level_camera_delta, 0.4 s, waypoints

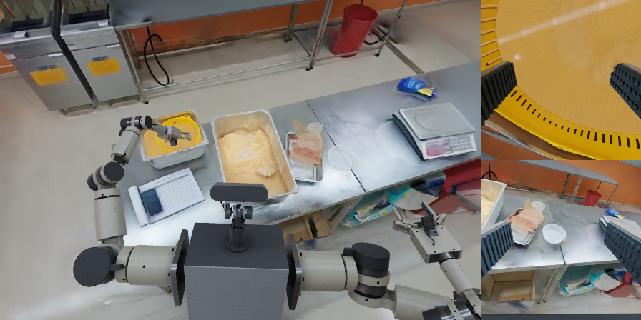R 533 747 338, 2 36 93, 96 -26 8, 76. L -275 1092 854, 30 87 39, -95 30 5, 76. Camera 1189, 2 83 56, 100 -2 0

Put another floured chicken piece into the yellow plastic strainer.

L495439468495518506500
